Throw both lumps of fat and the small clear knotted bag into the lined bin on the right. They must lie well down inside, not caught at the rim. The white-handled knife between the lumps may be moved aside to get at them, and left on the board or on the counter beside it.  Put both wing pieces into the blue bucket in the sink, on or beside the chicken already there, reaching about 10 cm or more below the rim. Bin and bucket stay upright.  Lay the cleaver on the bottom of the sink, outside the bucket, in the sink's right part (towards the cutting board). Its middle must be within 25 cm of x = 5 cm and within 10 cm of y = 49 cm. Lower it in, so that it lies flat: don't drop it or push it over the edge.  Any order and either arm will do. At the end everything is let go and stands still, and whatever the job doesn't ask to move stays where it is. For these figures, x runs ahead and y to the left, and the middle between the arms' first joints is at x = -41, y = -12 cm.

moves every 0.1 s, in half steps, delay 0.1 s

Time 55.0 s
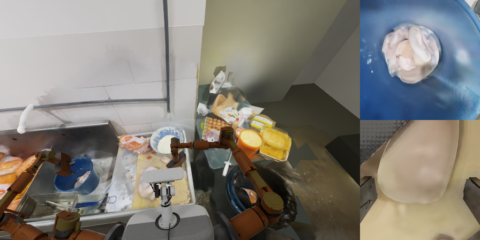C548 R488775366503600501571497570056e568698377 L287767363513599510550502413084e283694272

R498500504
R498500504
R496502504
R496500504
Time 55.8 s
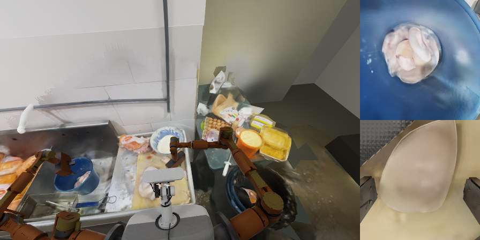C548 R487775367503600501571497570056e567698377 L287767363513599510550502413084e283694272

R500504500500500500495
R498502500500500500492
R498500500500500500492
R498502500500500500492
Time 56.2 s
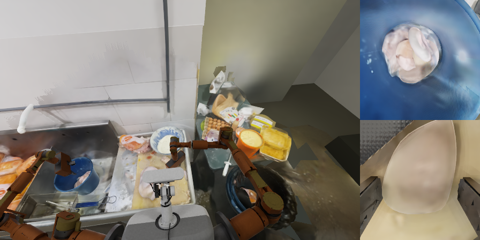C548 R487775368504600501571497570047e567698377 L287767363513599510550502413084e283694272

R500502500500500500492
R500500500500500500492
R500500498500500500492
R500500498500500500492
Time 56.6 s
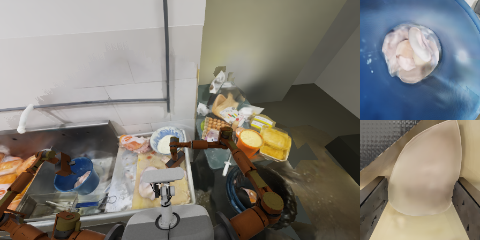C548 R486775368503600501571497570039e567698377 L287767363513599510550502413084e283694272

R500500500500500500492
R500502500500500500495
R500492500500500500495
R500482500500500500506
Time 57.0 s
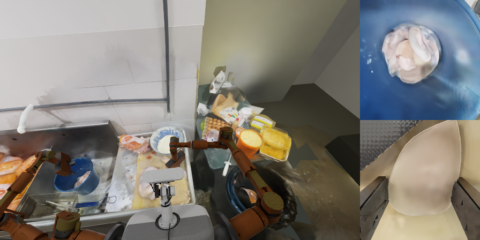C548 R486775368503600501571497570038e567698377 L287767363513599510550502413084e283694272

R508464497496498502500
R518444500494496503500
R530442503491494505500
R538448504491492507500
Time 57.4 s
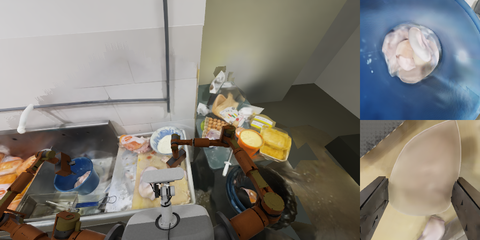C548 R489767367502600498570500572038e571694378 L287767363513599510550502413084e283694272

R530464501493494505500
R522480504496498504500
R510492501
hold
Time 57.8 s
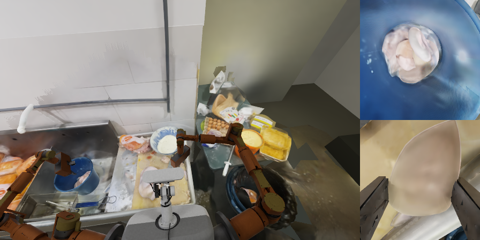C548 R495760367499600493567506574038e579691380 L287767363513599510550502413084e283694272

hold
hold
R509500507e508498501
R540502523502498496500e532496504
R584504544503496492500e562492503
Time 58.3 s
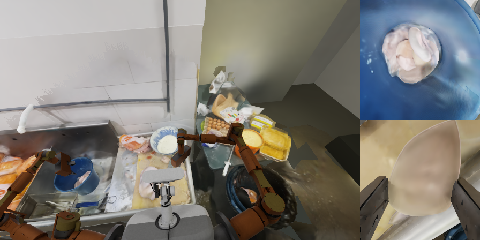C548 R497760368499600493567506574038e582691380 L287767363513599510550502413084e283694272

R624504558503494488500e594486503
R660502564504492484500e619480495
R690500564504492482500e641476484
R717496553502494480500e658474470
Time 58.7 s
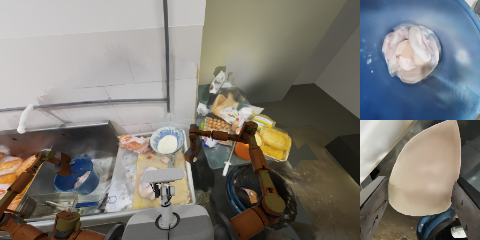C548 R525761381508600496562498579038e603688379 L287767363513599510550502413084e283694272

R736490533498494478500e669472451
R744486511495492477500e671470433
R745484485490492479500e669470412
R740480459486496480500e663470394
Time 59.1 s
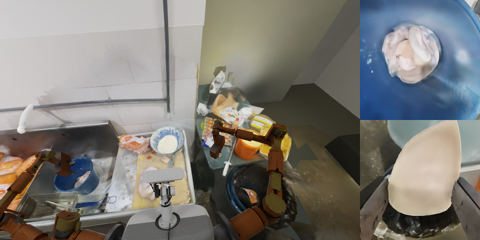C548 R576758386525597495554490583038e638682367 L287767363513599510550502413084e283694272

R725476433484496484500e648472380
R705476414481496486500e631474370
R680478404481498488500e609478369
R648480400483500492500e589482373
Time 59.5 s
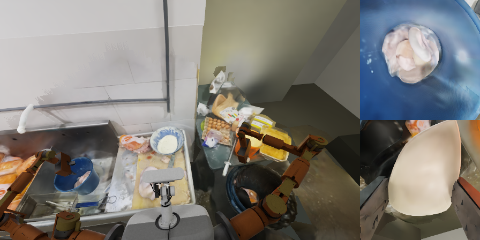C548 R622754371537592485549495587038e668676343 L287767363513599510550502413084e283694272

R618484403485500494500e567486385
R590486416486500496500e549490403
R561490436488500499500e532494429
R535496462494500499500e517496458
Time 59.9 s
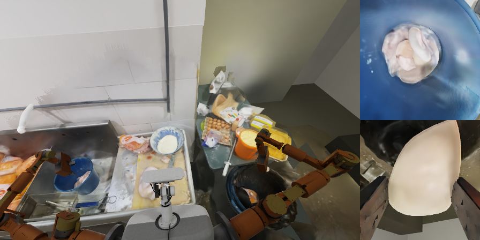C548 R646750352541588475548503588038e681673321 L287767363513599510550502413084e283694272

R512498487e506498485
hold
hold
hold
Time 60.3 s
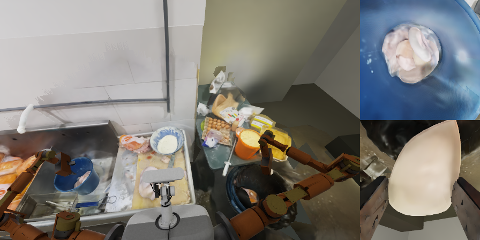C548 R648750349541587473548504588038e683673316 L287767363513599510550502413084e283694272

hold
R500500500498500500540
R500500500500500500540
R500500500500500500527
R500500498500500500506
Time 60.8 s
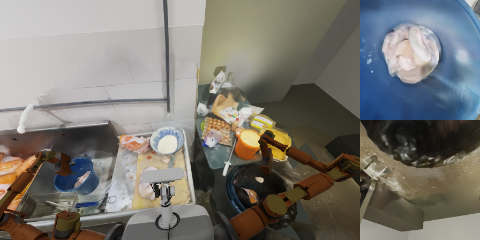C548 R648750349541587473548505588080e683673316 L287767363513599510550502413084e283694272

hold
hold
hold
hold
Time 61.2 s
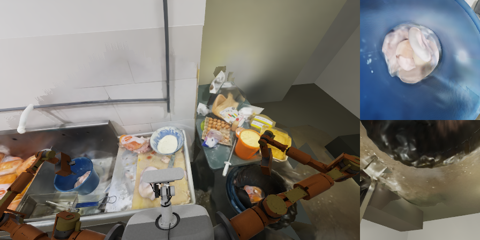C548 R648750349541587473547505588083e683673316 L287767363513599510550502413084e283694272

hold
hold
hold
hold
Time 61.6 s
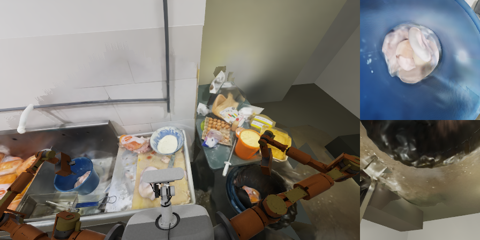C548 R648750349541587473547505588083e683673317 L287767363513599510550502413084e283694272

R495500506e497500508
R486500521498494500500e489502525
R471502541498486500500e480506548
R455504561500478502500e468508569
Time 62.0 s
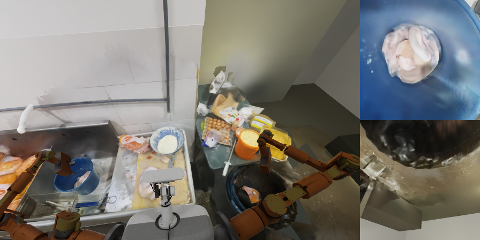C548 R646750352542587474545505589083e681673321 L287767363513599510550502413084e283694272

R437504575500472502500e454510585
R416506585498468502500e438512602
R393508593498462504500e421516614
R373508592498458504500e402520618
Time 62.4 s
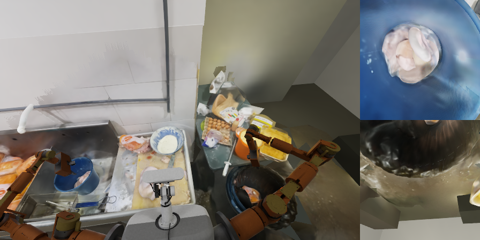C548 R631751368545588483524506597083e670676340 L287767363513599510550502413084e283694272

R351510588496456504500e384522620
R332510578496454504500e366524614
R313510566495452506500e349528606
R300510546493450505500e339528591
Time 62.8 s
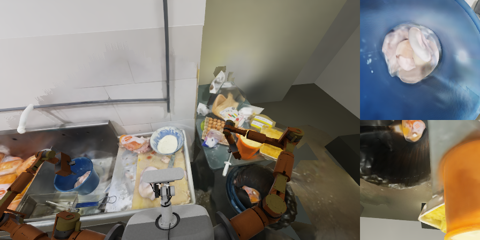C548 R598753386546589496491509599083e644680364 L287767363513599510550502413084e283694272

R290510525493450505500e327528575
R286508504493450507500e323528556
R289506482493450507500e321526538
R293504463493452505500e321524520
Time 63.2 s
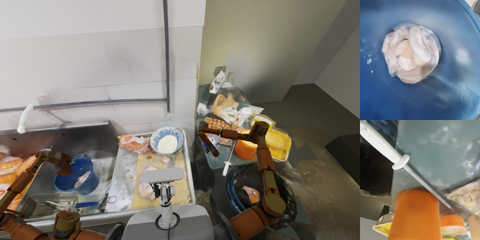C548 R554755391541591508455513588083e608686378 L287767363513599510550502413084e283694272

R307502448491456505500e328522505
R320500433491460505500e340520490
R343498428493464505500e357516480
R362496424494466503500e372514472
